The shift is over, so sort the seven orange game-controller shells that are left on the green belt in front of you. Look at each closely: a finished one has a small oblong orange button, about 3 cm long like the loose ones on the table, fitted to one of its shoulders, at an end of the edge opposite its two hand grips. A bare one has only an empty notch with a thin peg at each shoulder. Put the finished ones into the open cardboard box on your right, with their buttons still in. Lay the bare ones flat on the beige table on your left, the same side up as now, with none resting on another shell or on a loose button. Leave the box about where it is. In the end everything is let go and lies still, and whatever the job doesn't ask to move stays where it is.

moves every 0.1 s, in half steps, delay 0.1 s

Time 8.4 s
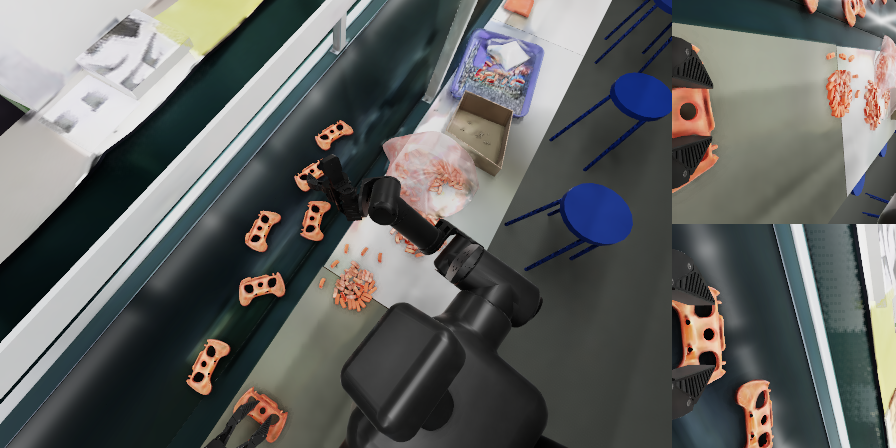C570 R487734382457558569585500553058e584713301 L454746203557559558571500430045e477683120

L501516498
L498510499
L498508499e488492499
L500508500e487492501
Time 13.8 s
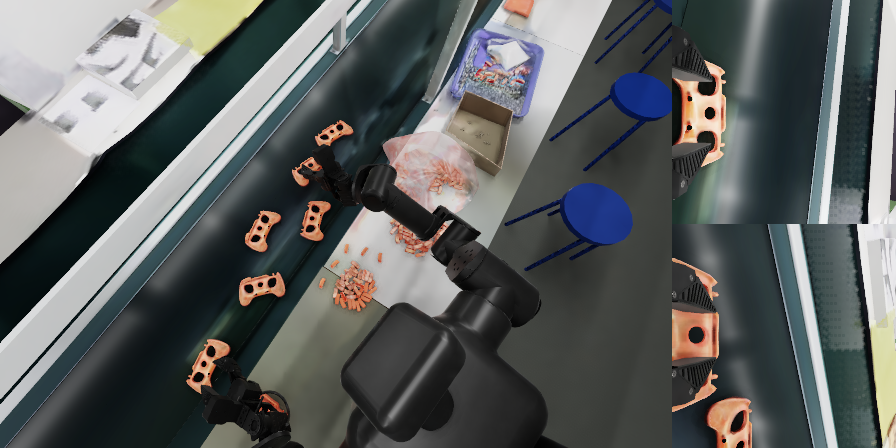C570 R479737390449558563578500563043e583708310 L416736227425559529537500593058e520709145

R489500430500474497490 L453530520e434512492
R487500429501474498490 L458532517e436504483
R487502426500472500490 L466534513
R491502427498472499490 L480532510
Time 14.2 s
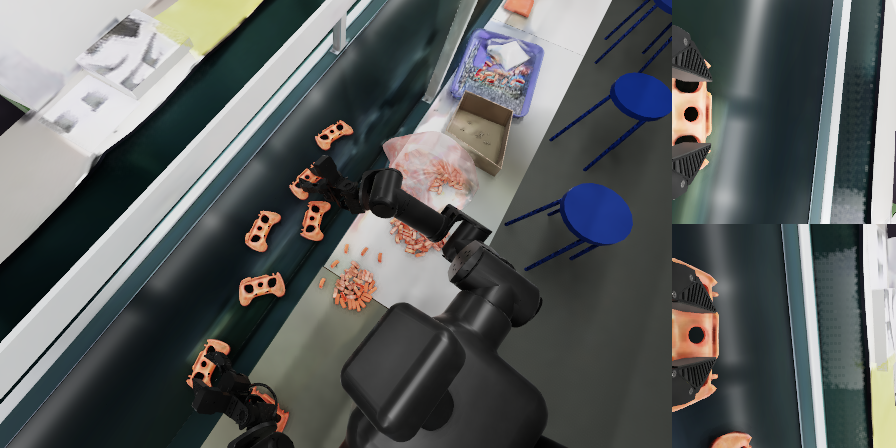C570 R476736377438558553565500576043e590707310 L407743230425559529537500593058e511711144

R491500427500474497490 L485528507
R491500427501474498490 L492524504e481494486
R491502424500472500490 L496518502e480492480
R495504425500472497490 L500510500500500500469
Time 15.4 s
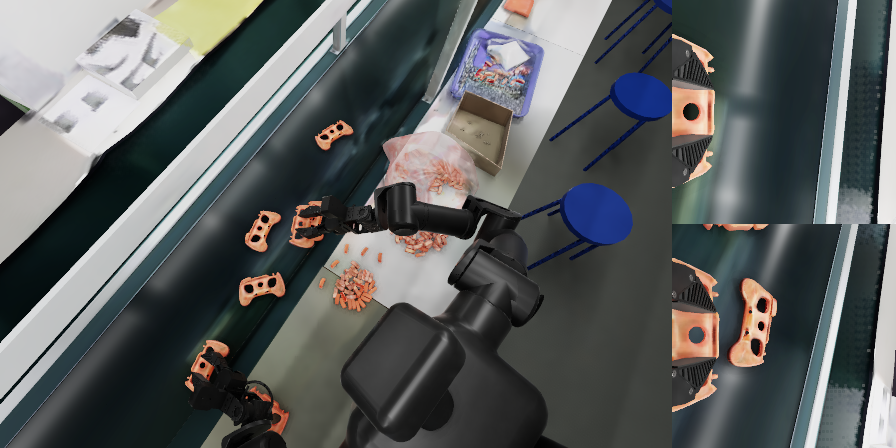C570 R473735333419558510512500599043e607697314 L406743231426560530537500593042e504711142

R508508427498472499490 L494466501
R508508427501472498490 L497484500
R508506427501472498490 L497490500
R511506424498472499490 L499494502
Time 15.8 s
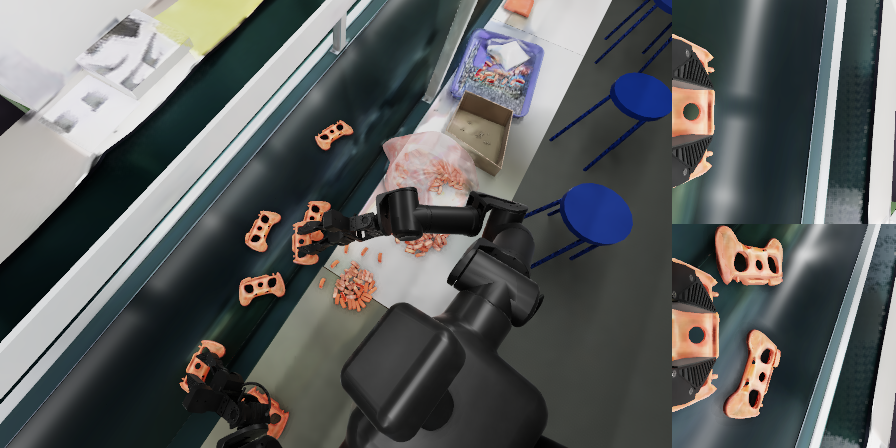C570 R474736316419558491489500599043e611692317 L405738231425559530537500593042e502711143

R513506428500472500490 L499494502
R514506429501470498490 L499496502e490494490
R516508427500470497490 L499494502e488494489
R514504429500472500490e498496506
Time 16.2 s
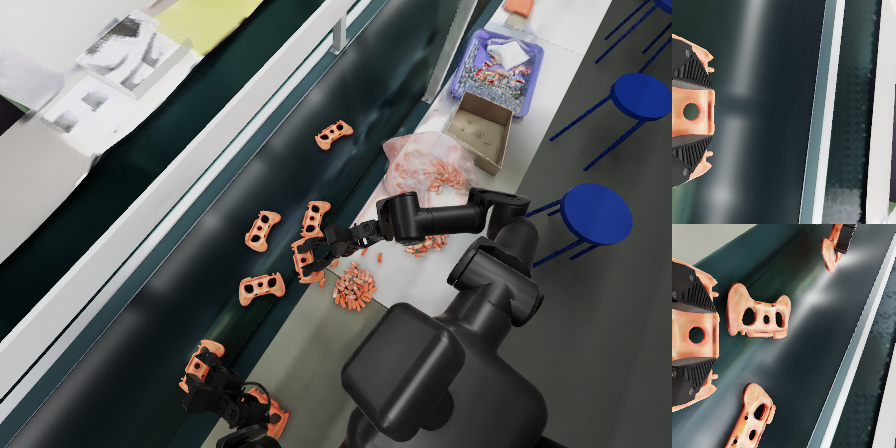C570 R476736302423558475469500595043e612689320 L405737231425559530537500593042e502711142

R516504430500472500490e496498505
R517504429498470499490
R518504431501470498490
R518502431501470498490
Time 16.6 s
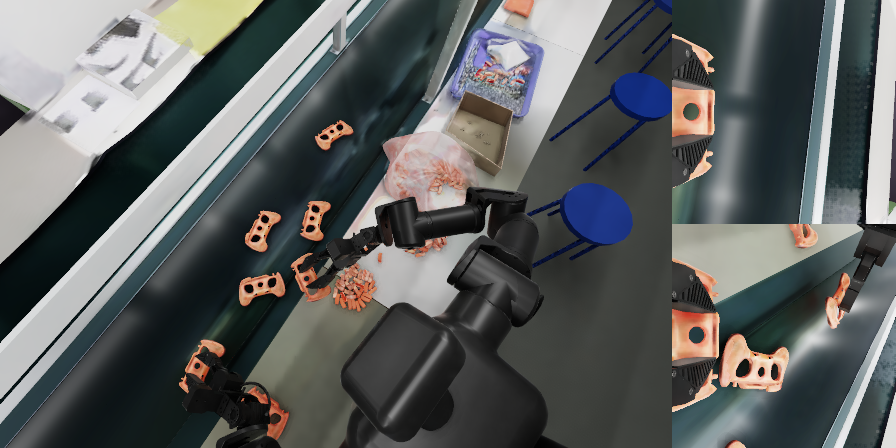C570 R479737289429558461452500588043e611689321 L405737231425559530537500593042e501711142

R520502428500470500490
R522502432500470500490
R525504432500468500490
R523504435500468500490
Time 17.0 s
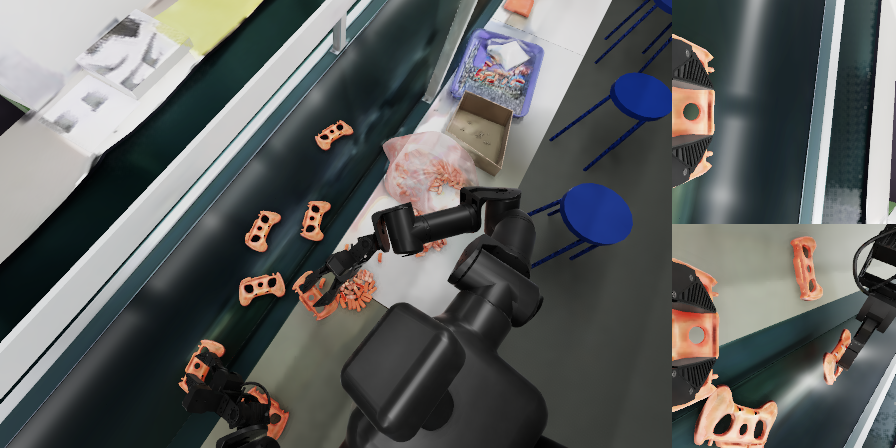C570 R484737275439558446434500575043e608689323 L405737231425559530537500593042e501710142

R524506433501470498490
R518516441500474500490
R516524450498478499490
R512524469500486497490
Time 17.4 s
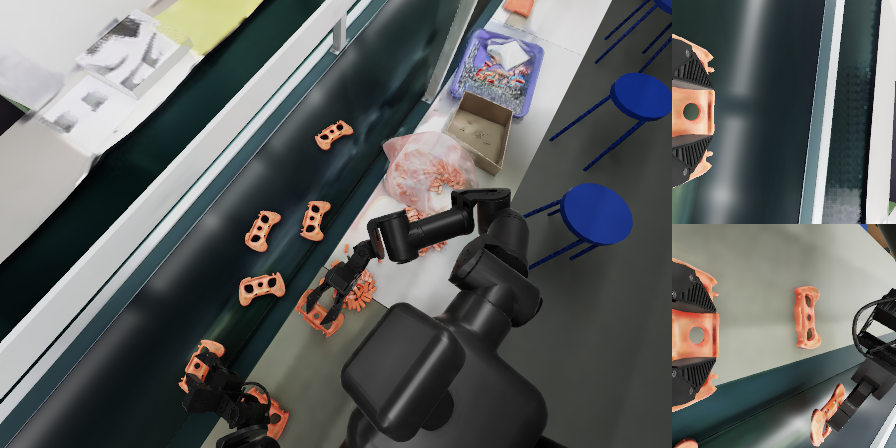C570 R488739262451558435420500560043e605691323 L405737231425559530537500593042e501710142

R506524482500492500490
R504528491
R506530492500496497490
R506522492
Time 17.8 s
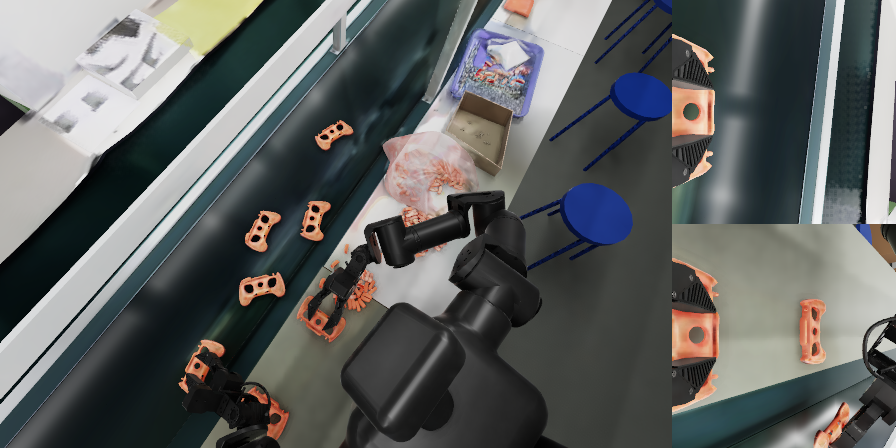C570 R489743259455558433417499556043e603692322 L405737231425559530537500593042e501710142

R504518495
R503516500
R503518500
R502518497
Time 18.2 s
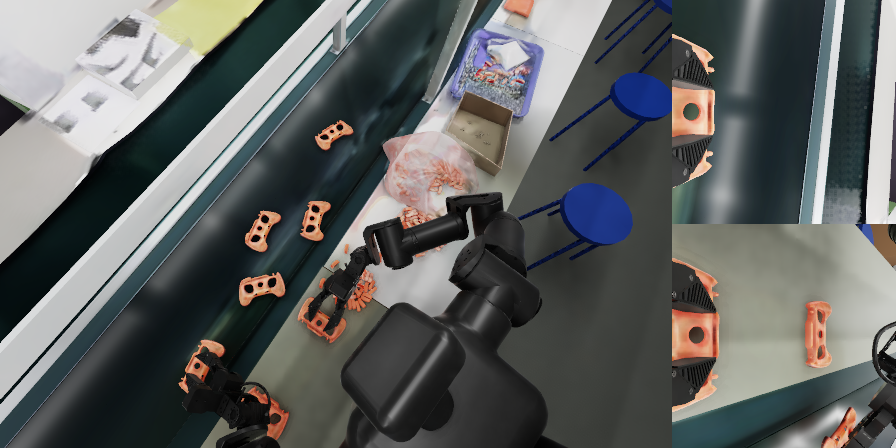C570 R489746259455559432417500555043e603693321 L405737231425559530537500593042e501710142

R505514496
R505510496
R504512498
R504510498500498500517
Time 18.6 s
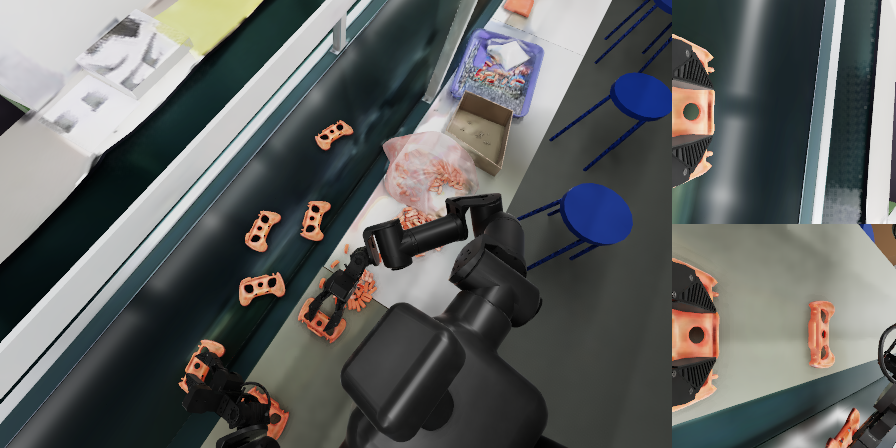C570 R489748259455559432417500555043e602694321 L405737231425559530537500593042e501710142

R504506498498498499517
R504504498500500497514
R504504498501500498506
hold
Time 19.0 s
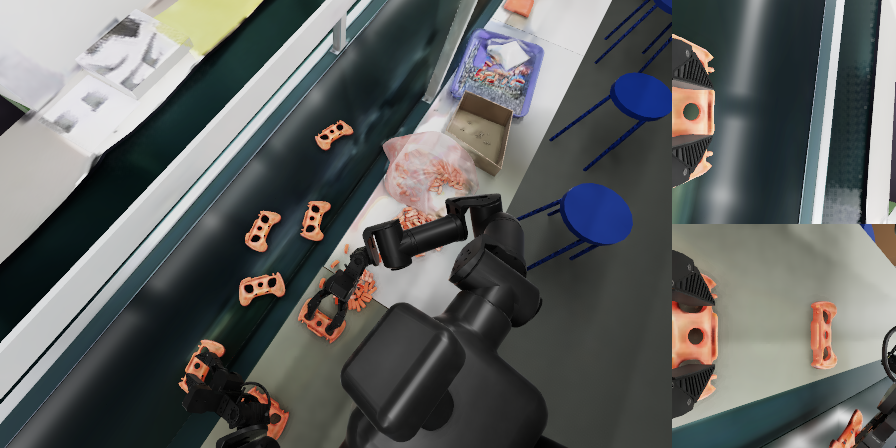C570 R489749258456559432416500555058e602694321 L405737231425559530537500593042e501710142

hold
hold
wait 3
R499480502 L508500489500512500490
R499458502 L516500477500524500490
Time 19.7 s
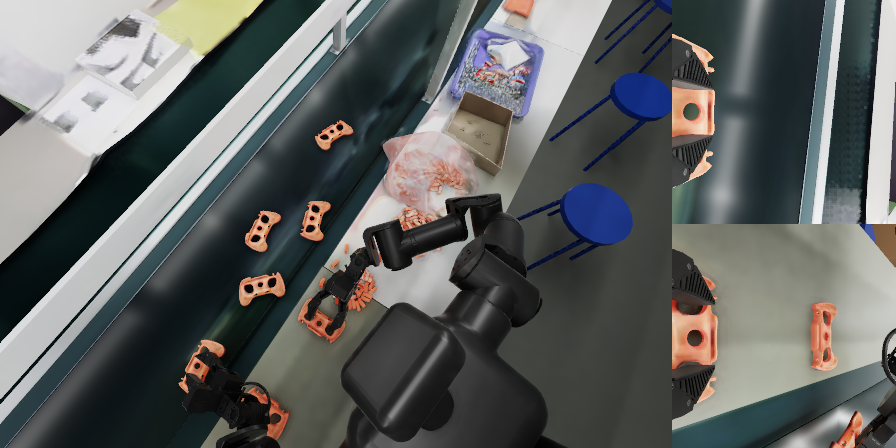C570 R490749258456559432416500555058e603694321 L405737231426559532539499592042e501709140

R491440519502508501500 L520500462499530502490
R489440536502514501500 L523500458499534502490
R486458554503522500500 L522500452497536500490
R485478565504528498500 L522500452497536500490
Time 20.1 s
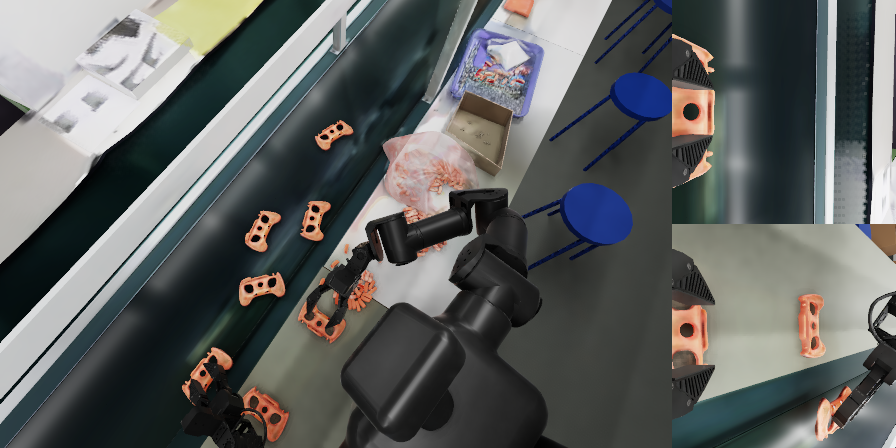C570 R488739263452560436421501561058e604690323 L410737226436559550560498580042e503695125

R485490568505528496500 L521504451496536502490
R487494569505528496500 L524506450496536502490
R485494568504528498500 L522504452497536500490
R487494569502530497500 L522506452497536500490
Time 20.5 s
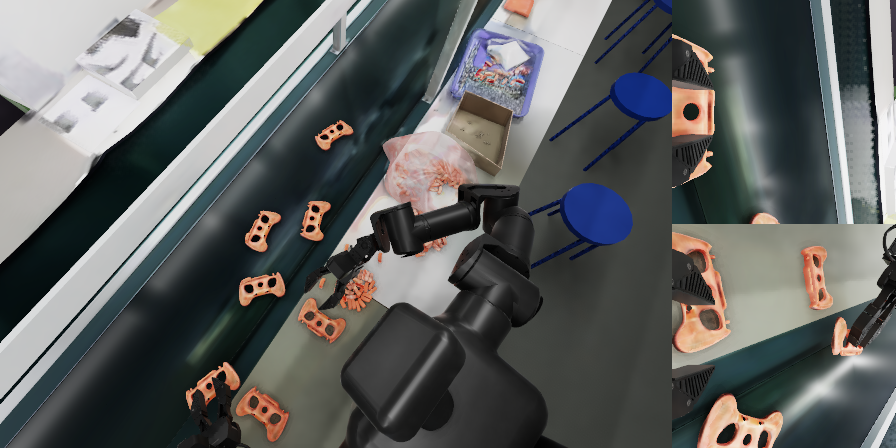C570 R485737279440563451437500578058e608687324 L417737217455558568583498556042e504679115

R488494571504530495500 L520504452497534500490e503466485
R489494569504528495500e506512485 L522506452497534500490e500476490
R491492567502528497500e507516483 L518502454499536502490
R493492567501530498500 L520504455497536500490
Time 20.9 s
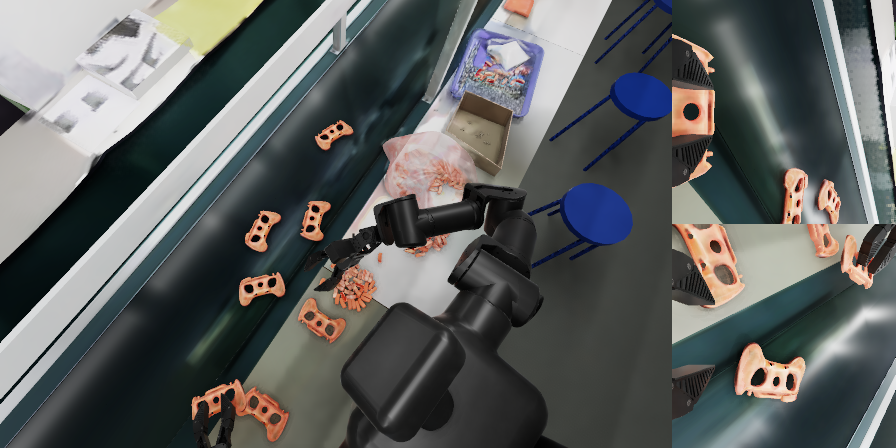C570 R483737294434567467455500590058e610688322 L423737209476558578595499530042e503672112

R499492569502528497500 L518502454497536500490
R504494570501528496500 L520502455499536502490
R506492571501528496500 L520504455499536502490
R509494569501528496500 L522504456499536502490
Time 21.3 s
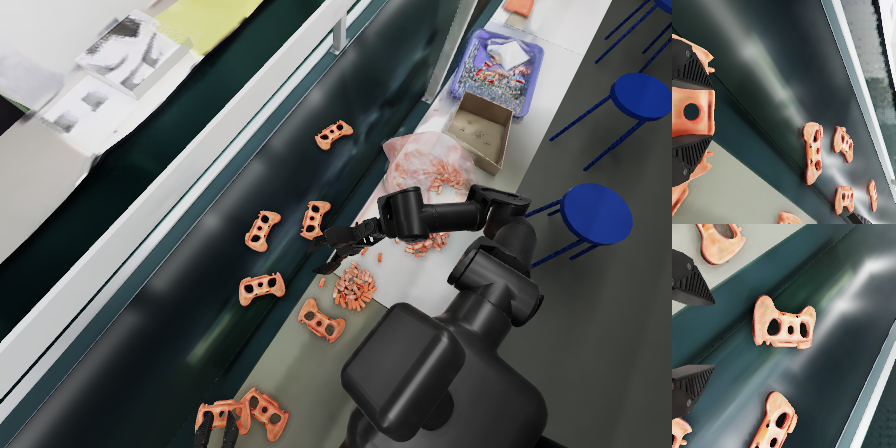C570 R484737306431570480472500596058e611690320 L428737202496558581600499506042e498670111

R511494570501528498500 L519504457499536502490e470510503
R514494569500526497500 L519502457499536502490e468514506
R517496569499526494500 L518500461499536502490
R514494572501528496500e487526481 L521502461500536500490
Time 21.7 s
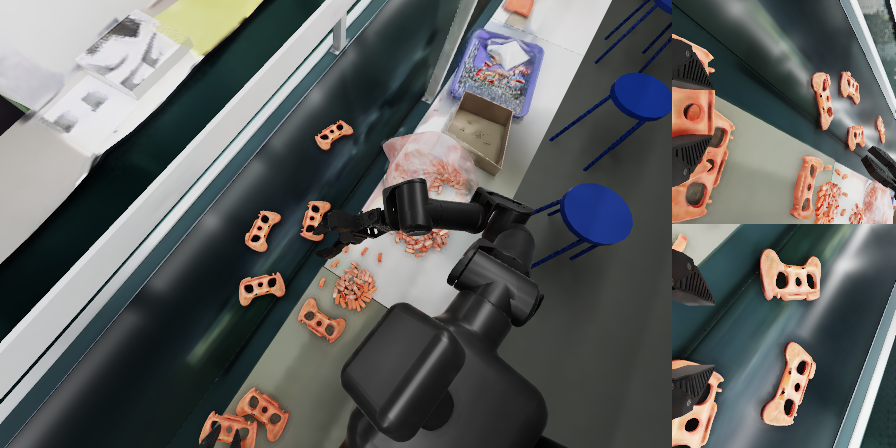C570 R487736322432573496494500600058e610694316 L434737192521559578597500474042e490671112

R512490573501528498500 L522508459500536500490
R511490567500526497500 L520512462500534500490
R507492542498516499500 L509508477500520500490
R501490536499512502500e496498505 L505520486500512500490
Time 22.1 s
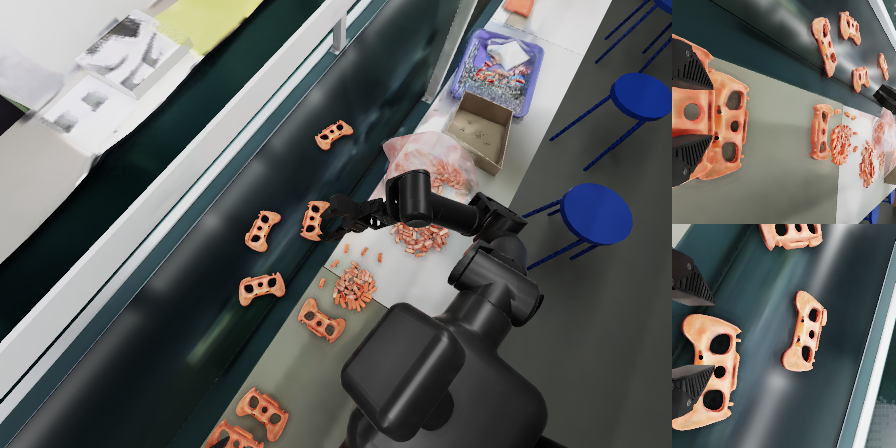C570 R490736333434575506510500600058e608698313 L439738185538558572589500454042e483672113

R507496537500514500500e497496508 L509530487500514500490
R508496540501514498500 L507530487498512499490
R502496521500508500500 L502518494500506500490
R499494512500504500500 L501516498
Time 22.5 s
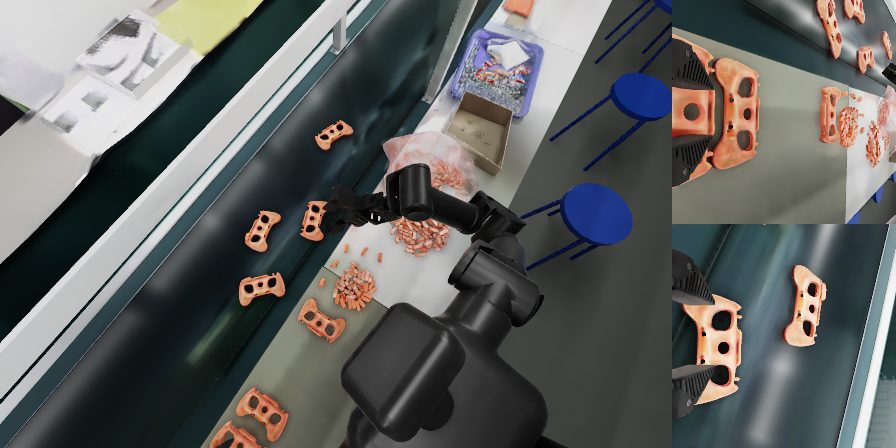C570 R492736340435575512518500598058e607698314 L440743183543558569585500447042e479674115

R500496510e509480519 L501518498
R499494509499504502500e514474522 L498518499
R503500510 L498516499
R503504502 L500510500
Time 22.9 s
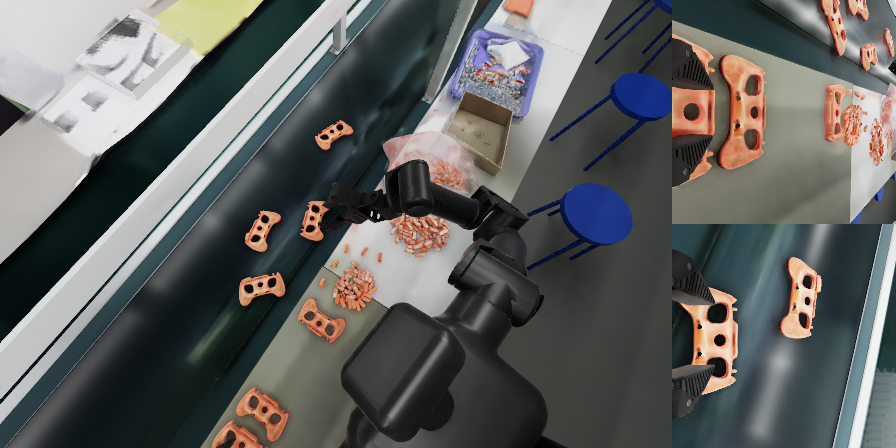C570 R492735342436575514521500598058e608695316 L440747182544558569584500446042e477676116

L499510502
L499514502e488498503
Re509480514 L500514500e488498503
Re510478517 L501508498498502499518
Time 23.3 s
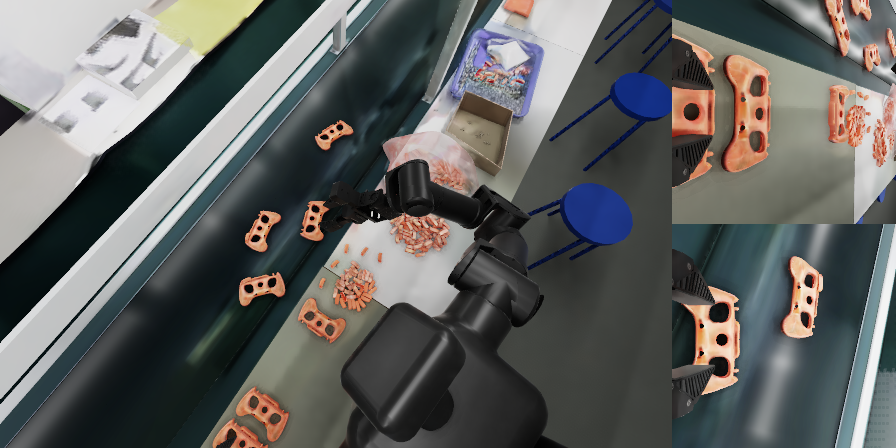C570 R492735342435575513521500598058e608695317 L440749183544558569584500446042e476676117

R503504500 L500502500498500499518
L497500500499500502514
L500500500500500500506
hold
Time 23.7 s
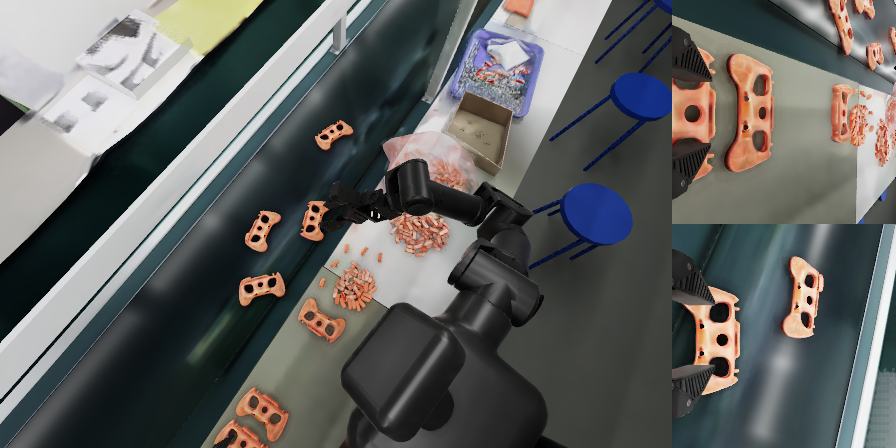C570 R492735342436575513521500598058e609693318 L440750182544559568584500446058e476676117

hold
hold
hold
hold
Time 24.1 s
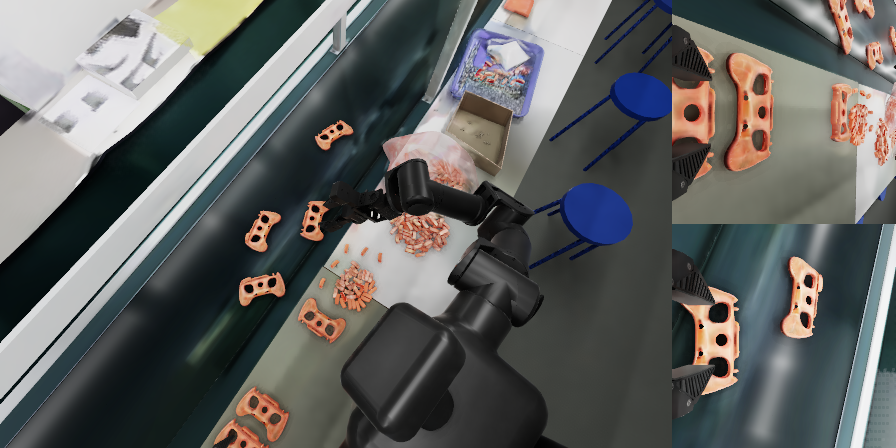C570 R492735342436575513521500598058e609692319 L440750182544559568584499446059e476675117

hold
R486512505 L500478500
R472526512 L499458502
R461534513 L503448520499496502500
R456536513 L504448535499492502500
R461536509 L507462552500490500500
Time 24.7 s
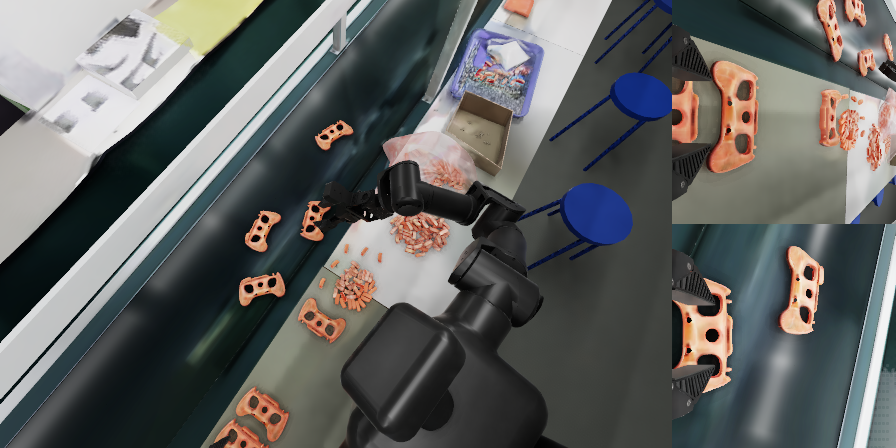C570 R485742345436575514521500598058e605694320 L440740186541559569586499449059e479671114

R468534506 L507478565502486501500
R479530502 L511488567500486500500
R487528501 L511494567500486500500
R492522501 L509496569500486500500e520510500
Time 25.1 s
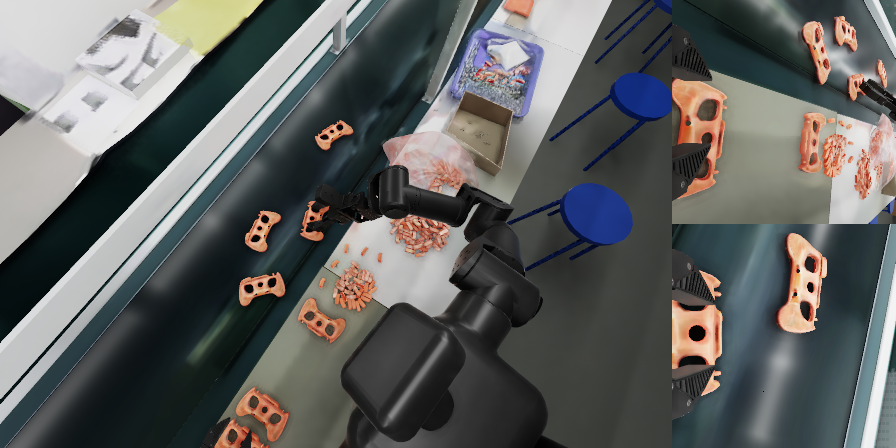C570 R481749346436575514521500598058e601696320 L440737200532559574592500460059e483670113

R496518499 L512496568500484500500e519514501
R496508499500500500469 L509494573502484501500
R497502498500500500469 L513494571500486500500
R497498500500500500477 L513496571500486500500
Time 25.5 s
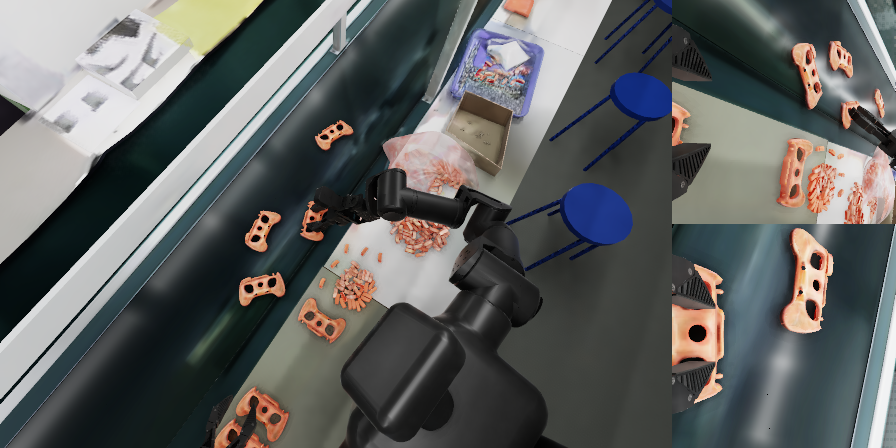C570 R480751346436575513521500598047e600696320 L441737212524559577596500471059e486671113

R499498502500500500486 L512494573503486500500
R497482500500500500486 L512494573503486500500
R498466499500500500486 L513494571500486500500
R495446504 L513494571500486500500e491528513
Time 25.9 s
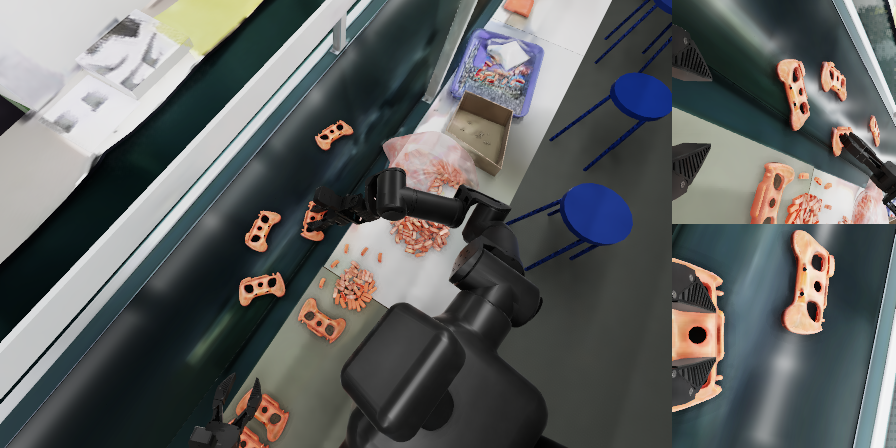C570 R481750345437576513521501598043e600696320 L442737226513559580599500484059e484673114

R495438506 L512492573501486498500e488532516
R495450506 L510492574503486500500
R494466505 L512492573502486501500
R496484502 L514494572500486500500
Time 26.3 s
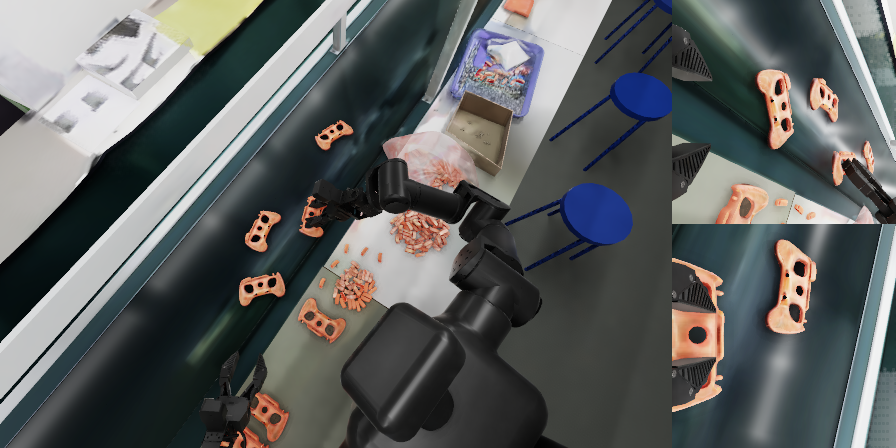C570 R480741346436576513521500598043e598696322 L443736241503559581600500496059e481679117

R496490502 L514492572500488500500
R499496502 L512492573502488501500
R499496502e507490507 L512492573502486501500e482558546
R499496502e506488509 L513494574502486501500e487568555
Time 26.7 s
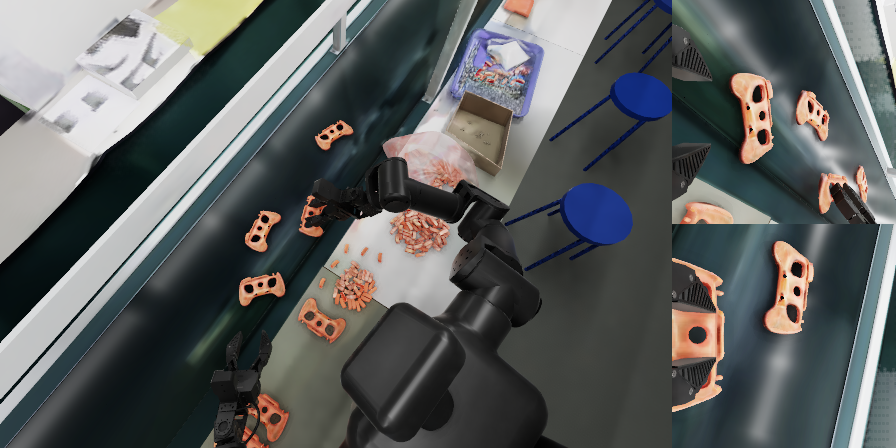C570 R480739346436576513521501598043e598695322 L444736256492560580599500510059e474687124

L513488571503486500500
L509490546503492500500
L507492537503496500500
L504498535500492500500
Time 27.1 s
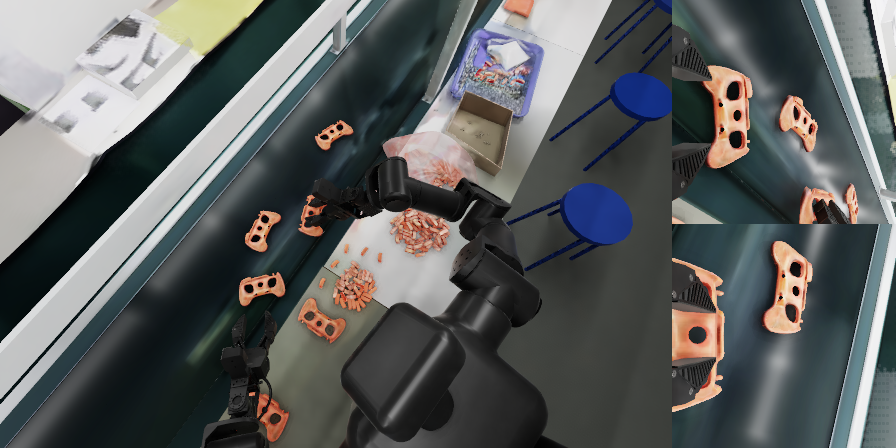C570 R480739346436576513521500598043e598695323 L445735267486559580598500518059e473698133

L504496535500492500500
L506496529
L505496521502498501500
L502500514
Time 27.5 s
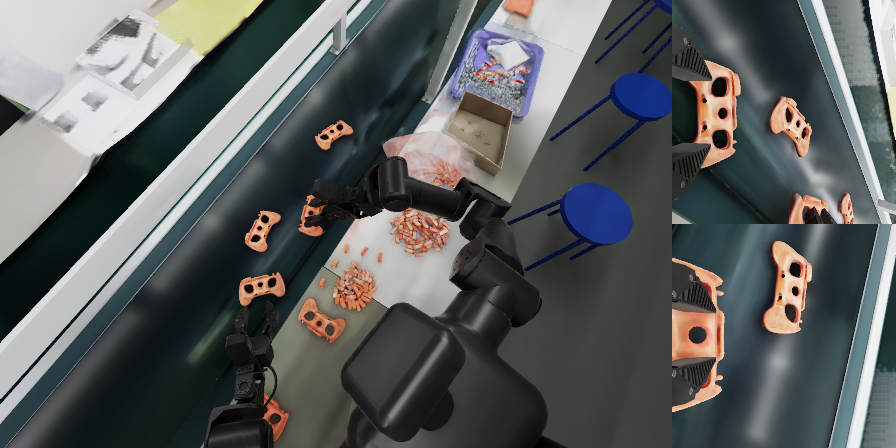C570 R480739346436576513521500598043e598694323 L446735272483559579598499522059e473703139

L501500513500496500500
Re505492506 L498500513
Re505490506 L502500514500496500500
L501502513
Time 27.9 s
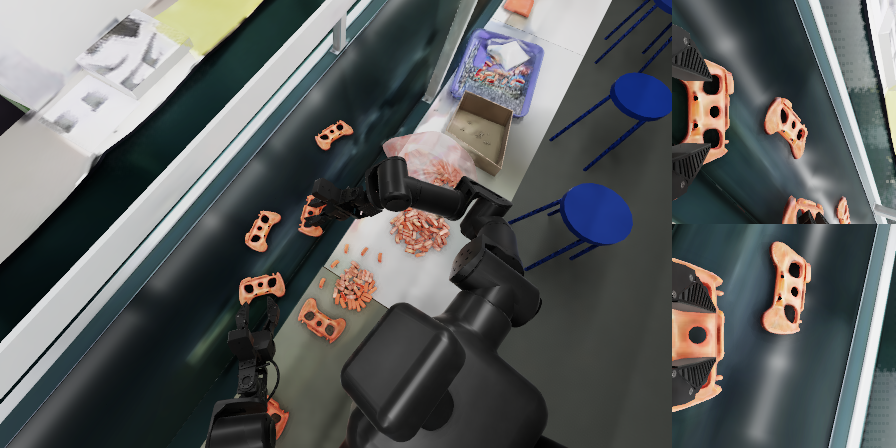C570 R480739346436576513521500598043e598694323 L446734275481558579597500524059e473705142

L503500510498498499500
L499500504
hold
hold
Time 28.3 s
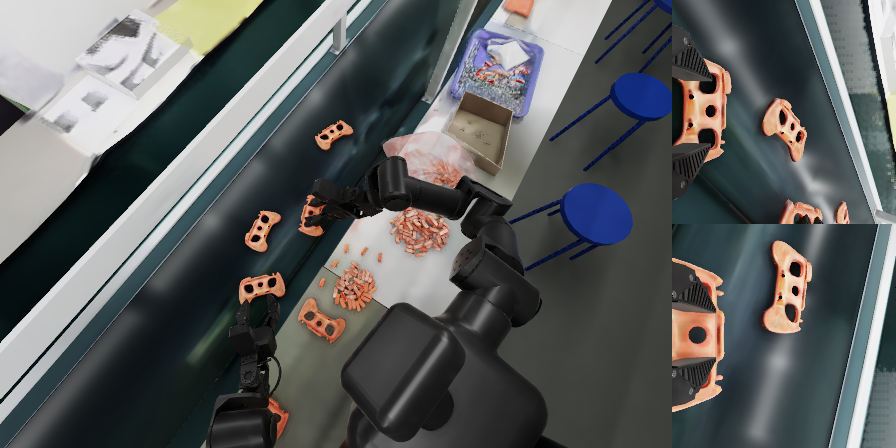C570 R480739346436576513521500598043e599693324 L446734277480559578597499526059e473707145

hold
hold
L495512516
L491522533
L487530545
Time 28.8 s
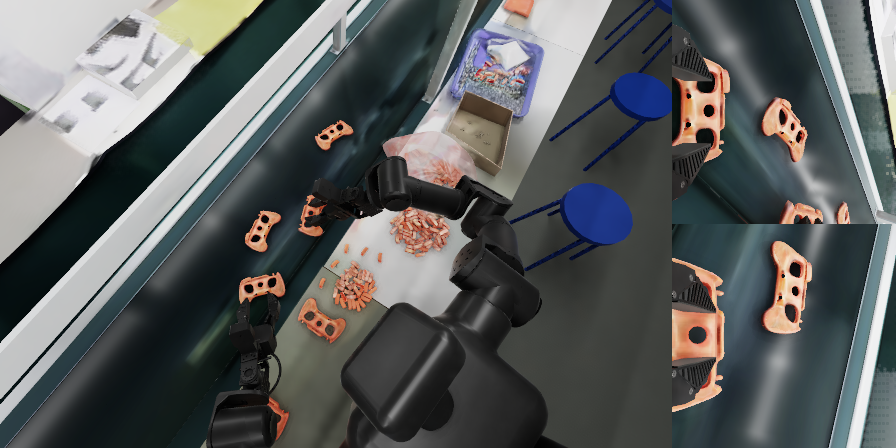C570 R480739346436576513521500598043e599693324 L445736279480559578597499526059e473708147

L486534549
L488534543
L490534535
L494532523
